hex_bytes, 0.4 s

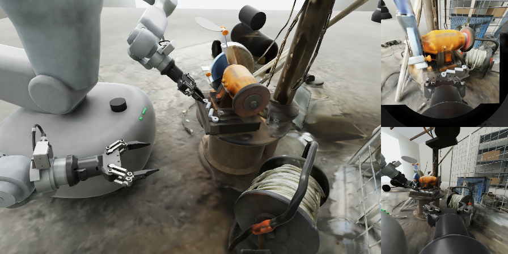R -100 379 359, 92 14 36, 36 0 -93, 96. L 47 398 684, 72 69 -10, -14 1 -99, 31. Camera 699, 0 62 79, 100 0 0

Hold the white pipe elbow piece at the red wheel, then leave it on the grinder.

8008008008008008000008498177927F87FC80DAAE
